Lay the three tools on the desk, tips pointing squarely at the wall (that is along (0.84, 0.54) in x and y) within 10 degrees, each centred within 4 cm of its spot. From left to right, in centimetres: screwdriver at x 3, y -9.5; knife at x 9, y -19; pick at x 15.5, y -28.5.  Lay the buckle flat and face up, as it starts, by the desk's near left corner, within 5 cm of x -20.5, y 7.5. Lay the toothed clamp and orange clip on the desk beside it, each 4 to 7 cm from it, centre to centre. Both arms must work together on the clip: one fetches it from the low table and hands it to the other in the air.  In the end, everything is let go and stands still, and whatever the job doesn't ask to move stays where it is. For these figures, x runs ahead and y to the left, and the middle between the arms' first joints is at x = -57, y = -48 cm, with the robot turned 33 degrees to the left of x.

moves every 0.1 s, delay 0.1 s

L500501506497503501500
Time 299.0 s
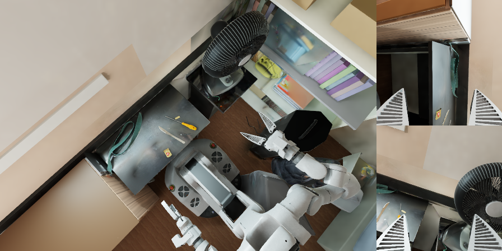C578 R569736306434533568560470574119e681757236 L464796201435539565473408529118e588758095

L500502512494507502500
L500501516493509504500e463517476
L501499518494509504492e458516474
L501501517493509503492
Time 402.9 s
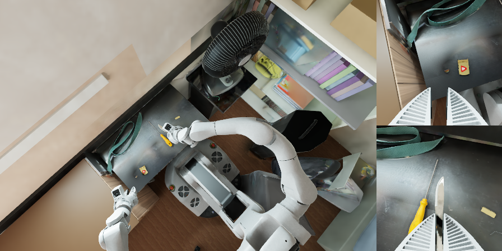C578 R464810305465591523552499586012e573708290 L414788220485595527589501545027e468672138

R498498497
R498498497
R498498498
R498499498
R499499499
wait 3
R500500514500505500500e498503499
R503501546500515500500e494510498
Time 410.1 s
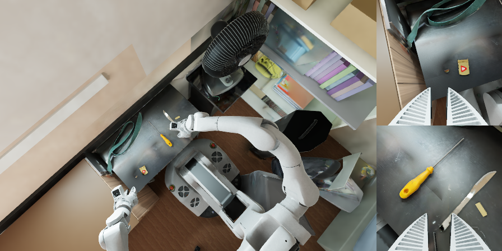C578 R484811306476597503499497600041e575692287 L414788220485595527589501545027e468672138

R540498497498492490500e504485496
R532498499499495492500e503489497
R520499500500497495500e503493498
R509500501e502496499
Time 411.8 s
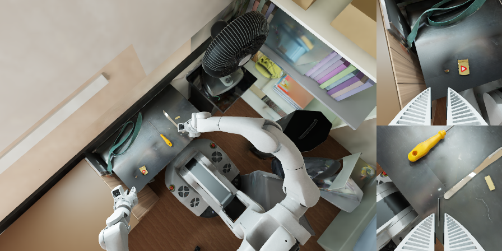C578 R497814305487599499490499599015e575688286 L414788220485595527589501545027e468672138

R496509498
R496508498
R496507498
R496506498
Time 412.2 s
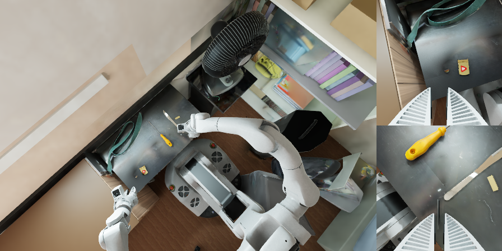C578 R496817305487599500490499599015e574691286 L414788220485595527589501545027e468672138

R495505498
R495505498
R496505497
R496505497
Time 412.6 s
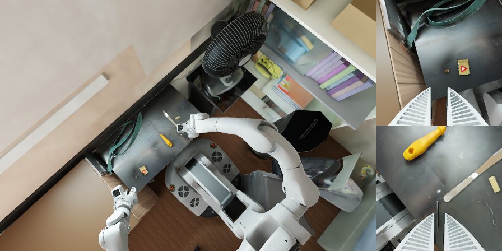C578 R496818305487599500490499599015e573692286 L414788220485595527589501545027e468672138

R496505497
R495505497
R495505497
R495505497
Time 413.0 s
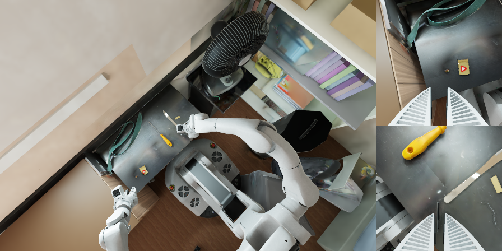C578 R495820305487599500490499599015e572693286 L414788220485595527589501545027e468672138

R496504497
R496503497
R496502497
R496502497
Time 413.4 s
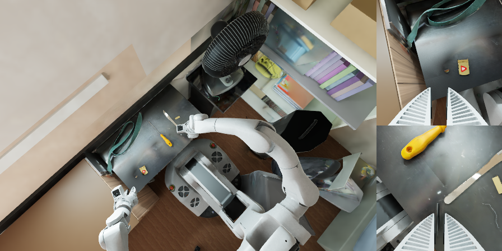C578 R495821305487599500490499599015e572694286 L414788220485595527589501545027e468672138

R497502497
R497502497
R497502497
R497502497
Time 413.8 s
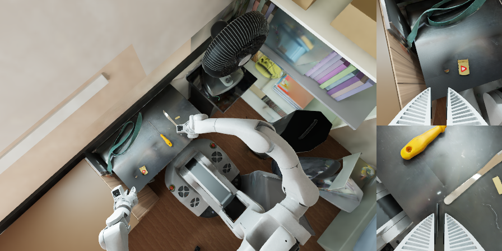C578 R495821305487599500490499599016e572694286 L414788220485595527589501545027e468672138

R497502497
R497502497
R497502497
R497502497
R497502497
R497502497
R497502497
R497502497
R497502497
R497502497
R497502497
R497502497
R497502497
R497503497
R497503497
R497503497
R497503497
R497503497
R497503497
R497503497
R497503497
R497503497
R497503497
R497503497
R497503497
R497503497
R497503497
R497503497
R497502497
R497502497
R497502497499501501495
R497502497499501501495
R497502498499500501495
R497501498500500501495
R498501499500500501495
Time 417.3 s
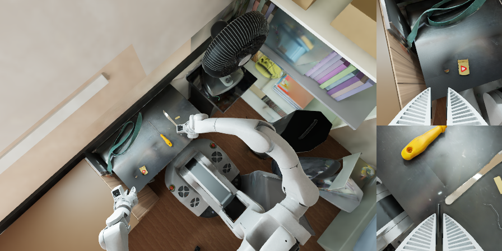C578 R495822305487599499490500600005e572694286 L414788220485595527589501545027e468672138

hold
hold
R498500499
R498500499
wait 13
R498494499
R498488499
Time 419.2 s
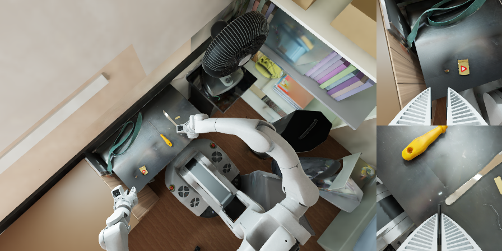C578 R495821305486599499490499600003e573693286 L414788220485595527589501545027e468672138

R499484499
R499484498
R499484498
R498483499
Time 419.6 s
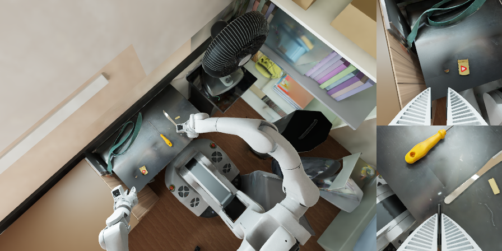C578 R495815305486599499490499600003e573690286 L414788220485595527589501545027e468672138

R499483499
R498486500
R498493499
R499497499
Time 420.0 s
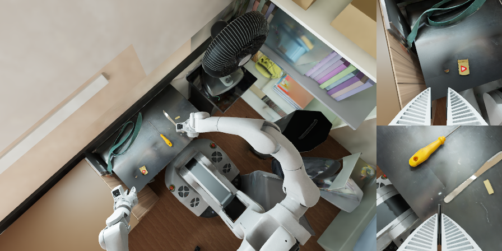C578 R495811305486599499490500600003e574688285 L414788220485595527589501545027e468672138

R499498499
R499498499
R499499499
R499499498
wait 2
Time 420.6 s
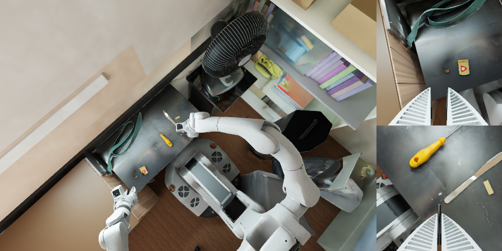C578 R494811304486599499490500600003e574688285 L414788220485595527589501545027e468672138

hold
R499499502501499500500e499500500
R496498507502497501500e500500500
R492496514504494502500e501500500
R486494520506491504500e502499501
R483491524507488505500e504498502
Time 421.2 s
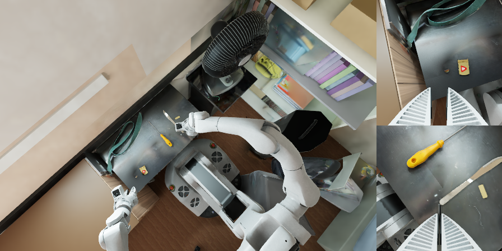C578 R491809309484599504482493598003e574688285 L414788220485595527589501545027e468672138

R483489526509485505500e505498502
R482488525510482504500e506498502
R482487522509479504500e506498502
R482486518509477503500e507497503
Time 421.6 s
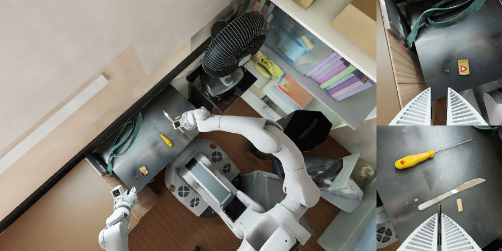C578 R484804320476596512458478588003e576687286 L414788220485595527589501545027e468672138

R486487515510476501500e507498503
R490488510510475499500e507498503
R494490506509474498500e507497503
R499492503509473496500e508497502
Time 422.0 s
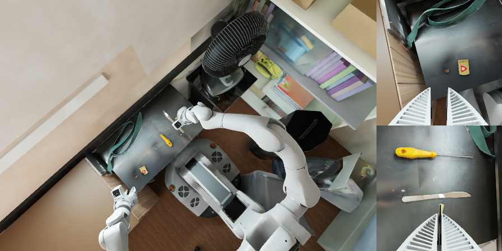C578 R479799326471594517430467563003e579686287 L414788220485595527589501545027e468672138

R507496503509474493500e507497502
R512499502508476492500e507498502
R517500503508477491500e508498502
R521501504507479490500e507498502
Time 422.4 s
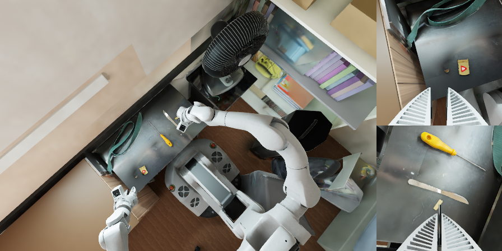C578 R484797328475595521409470529003e581685287 L414788220485595527589501545027e468672138

R521502505506482491500e506498502
R521503506506485491500e505498502
R519503505505488492500e504499501
R514502503503491494500e503499501
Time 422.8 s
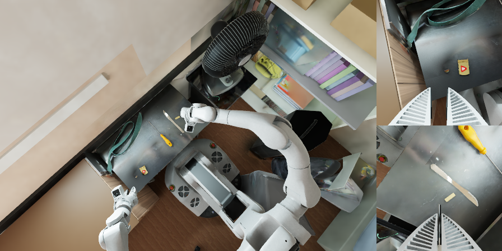C578 R491797331482595525402480505003e583684288 L414788220485595527589501545027e468672138

R510501502501494496500e503499501
R506501501e502500501
R503501501
R502501501
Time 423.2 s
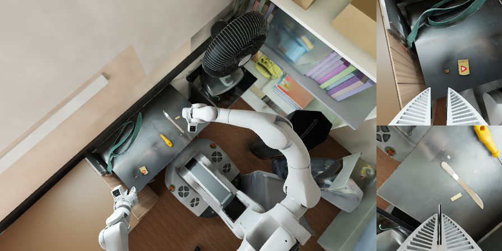C578 R493797331484595525401483500003e584684288 L414788220485595527589501545027e468672138

R502501500
R502502500
R501502500
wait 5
R497500503501499501500e500500500
R489499509503494502500e499502501
R478498515506487503500e496507501
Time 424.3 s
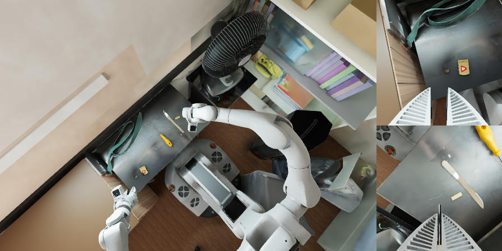C578 R492797333482595527402483496003e583685289 L414788220485595527589501545027e468672138

R471499517507481504500e494511502
R471502516507477503500e493515503
R479507514506475500500e491518503
R490513509505475497500e491519503
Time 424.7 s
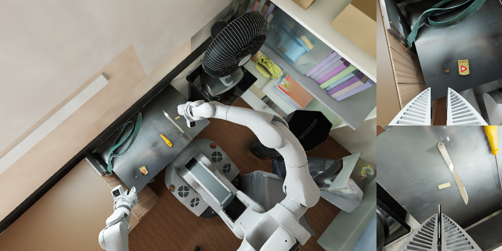C578 R481797341470591530409482463003e581690289 L414788220485595527589501545027e468672138

R502518506504476493500e491520502
R514521505502479491500e491520502
R522522503500483490500e493518502
R527520503500487490500e494515501
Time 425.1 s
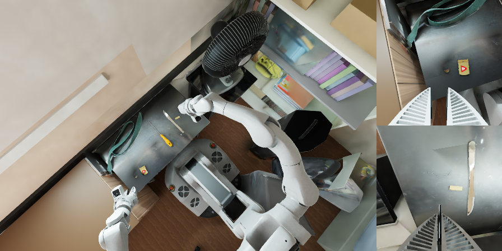C578 R486804345472593525423494436003e578697290 L414788220485595527589501545027e468672138

R524516501499491492500e496511501
R516509500499495495500e498507500
R506504499e499503500
R499501498
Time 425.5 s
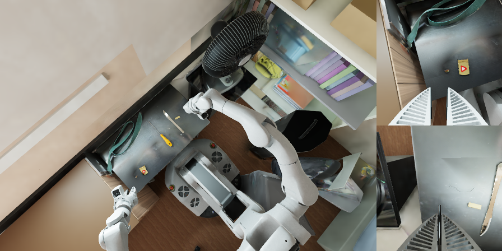C578 R494809346479595523429501430003e577700291 L414788220485595527589501545027e468672138

R497500498
R497499497
R497499497
R497499498
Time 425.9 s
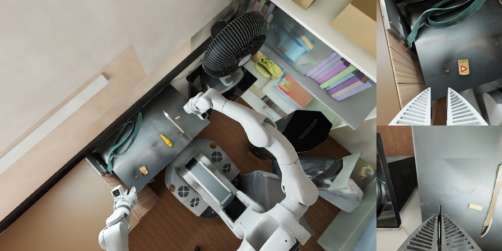C578 R494809346479595523429501430003e577701291 L414788220485595527589501545027e468672138

R497499498
R498499499
hold
hold
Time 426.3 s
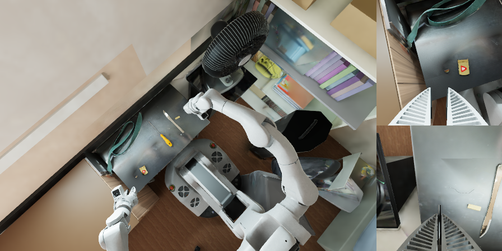C578 R493809345478595522429500430003e577701291 L414788220485595527589501545027e468672138

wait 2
R499506500
R500512500
R500516500
R501517500
R502518500
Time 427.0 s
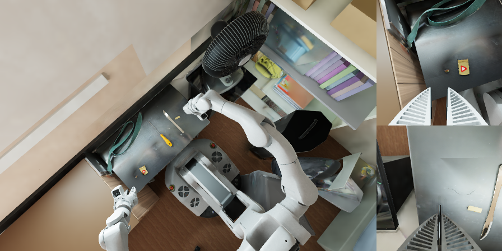C578 R493813345478595522429500430003e576703291 L414788220485595527589501545027e468672138

R502518500
R502517500
R502514501
R502509502
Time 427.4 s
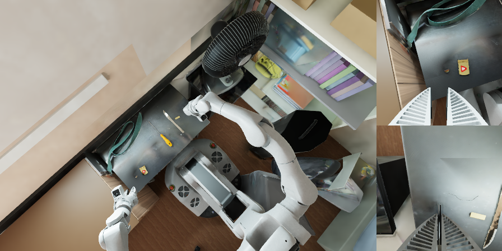C578 R493819345478595522429500430003e576705291 L414788220485595527589501545027e468672138

R502505502
R503504501500500499509
R503504501500500499509
R503503501500500499507
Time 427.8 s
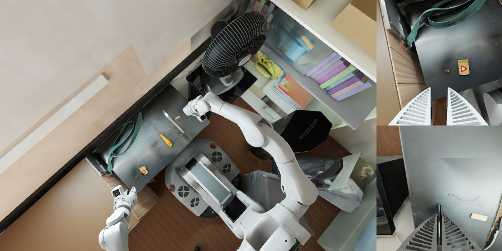C578 R492819345478595522429499430010e576706291 L414788220485595527589501545027e468672138

R503503500
R503502501
R502501501
hold
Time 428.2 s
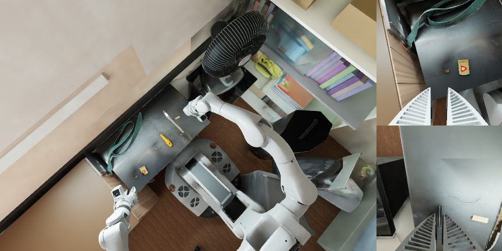C578 R493820345478595522429500430011e576706291 L414788220485595527589501545027e468672138

R501495500
R501489500
R500484501500500500532
R499483501500500501532
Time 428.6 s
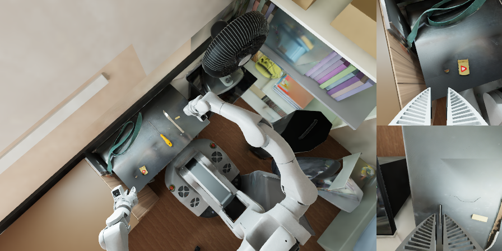C578 R494817345479595522429500429025e576705291 L414788220485595527589501545027e468672138

R498482501500500501517
R498482500
R498482500
R498485500
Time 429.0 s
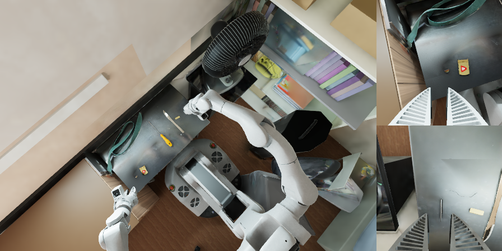C578 R494811345478595522429500429041e576702291 L414788220485595527589501545027e468672138

R498491500
R498495500
R498497499
R498497499
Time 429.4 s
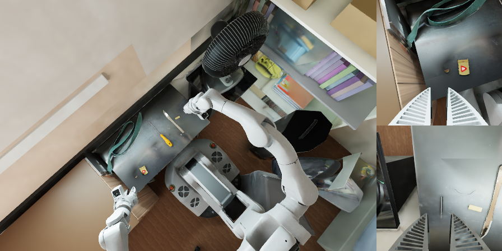C578 R494810346478595522429500429041e577701291 L414788220485595527589501545027e468672138

R498497499
R498498499
R498499499
R498499499
hold
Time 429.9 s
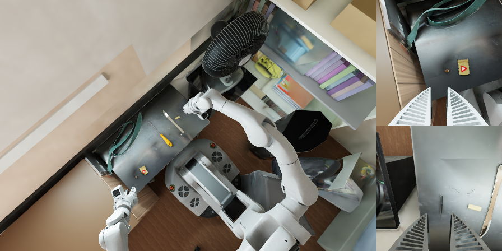C578 R493809345478595522429500429041e576701291 L414788220485595527589501545027e468672138

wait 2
R496500499501501500500e499501500
R486501497502502501500e496506499
R475504494503504502500e492512498
R471506491503507503500e489517497
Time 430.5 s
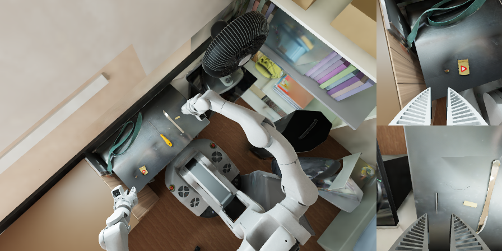C578 R488808344477594525427501432041e575704290 L414788220485595527589501545027e468672138

R471506487502510502500e488520496
R476506485501512501500e487522495
R483506483500512500500e488521495
R491507483499512499500e491519496
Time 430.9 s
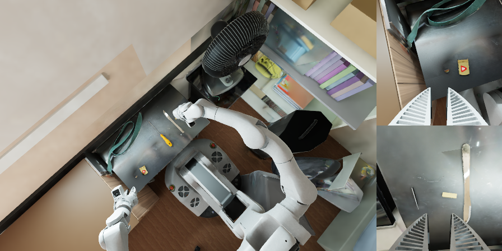C578 R477808338479593530417500444041e570710288 L414788220485595527589501545027e468672138

R497507485498510499500e493515496
R500507490498506499500e496510498
R502505496e498505499
R501503500
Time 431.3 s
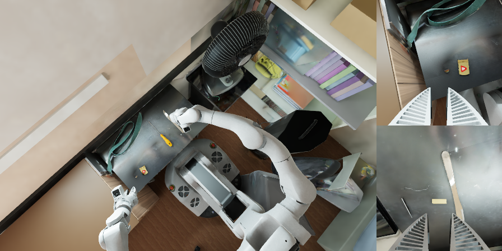C578 R476809333483594530413500451041e568714287 L414788220485595527589501545027e468672138

R500502501
R500502501
R500502499
R501502499
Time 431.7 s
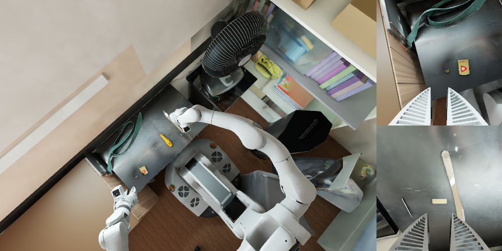C578 R476810334483594530412500452041e567715287 L414788220485595527589501545027e468672138

hold
hold
hold
R500504501
R500508501
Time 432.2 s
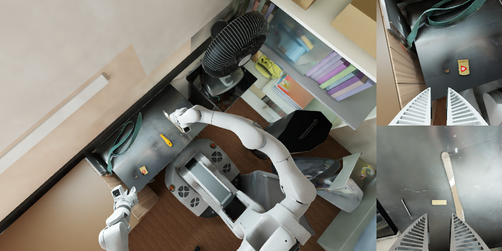C578 R476810333483594530412500452041e567715287 L414788220485595527589501545027e468672138

R499509502
R499508502
R500508501
R501508501
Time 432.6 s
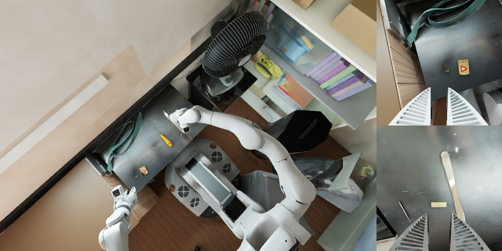C578 R475813333483594530412499452041e567717287 L414788220485595527589501545027e468672138

R501507502
R500506502
R500505502
R501505502
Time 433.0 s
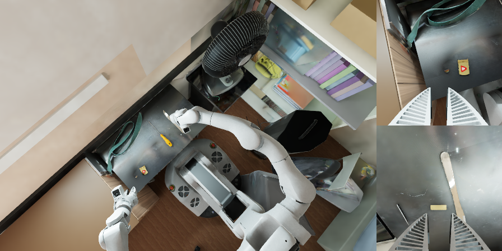C578 R475816333483594530412499452041e567718286 L414788220485595527589501545027e468672138

R501505502
R501505503
R500505502
R501505502
